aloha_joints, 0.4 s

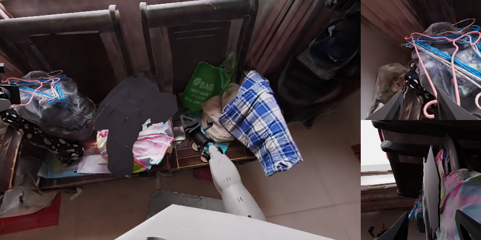R joints 7 -4 27 79 -84 -18 14, 490 107 318, 70 71 -12, -8 -8 -99, 54. L joints -13 105 -38 -99 102 -2 -40, 419 773 520, 49 65 -59, 41 -76 -50, 40. Torso joints -342. Base. Head 8 66. Camera 151 70 1084, 40 6 -91, 15 -99 0
[-0.231, 1.837, -0.659, -1.725, 1.787, -0.028, -0.693, 0.44, 0.131, -0.072, 0.467, 1.386, -1.464, -0.306, 0.239, 0.60, -0.342, 0.000, 0.000, 0.000, 0.145, 1.150]

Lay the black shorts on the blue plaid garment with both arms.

[-0.371, 1.937, -0.841, -1.921, 1.198, -0.324, -0.888, 0.54, 0.124, -0.072, 0.466, 1.378, -1.464, -0.305, 0.239, 0.59, -0.342, 0.000, 0.000, 0.000, 0.145, 1.150]
